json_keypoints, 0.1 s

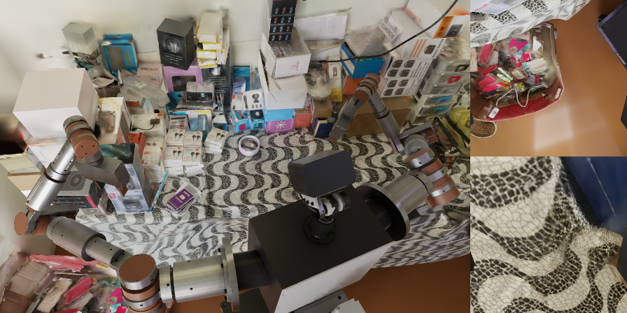R 455 -449 121, 25 1 -97, 63 -76 16, 72. L 381 461 322, -1 -2 -100, -66 -75 2, 72. Camera -287 303 1210, 57 -22 -79, -37 -93 -1
{"right": {"points": [424.7, -449.3, 237.1, 425.6, -413.8, 113.6, 483.8, -483.5, 128.3]}, "left": {"points": [382.3, 463.4, 441.5, 350.1, 426.7, 322.6, 411.2, 495.5, 320.5]}}

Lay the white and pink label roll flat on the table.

{"right": {"points": [427.7, -444.4, 236.0, 428.5, -407.8, 112.9, 486.8, -477.7, 126.8]}}
